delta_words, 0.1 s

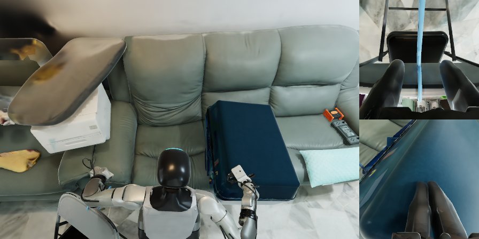R 285 1030 354, -10 57 82, 85 -39 37, 0. L -441 1126 265, -18 94 -30, 85 -1 -52, 42. Camera 1846, -1 84 54, 100 1 0

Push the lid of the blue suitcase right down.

R left 4 down 6 ccw 1 L right 0 open 1
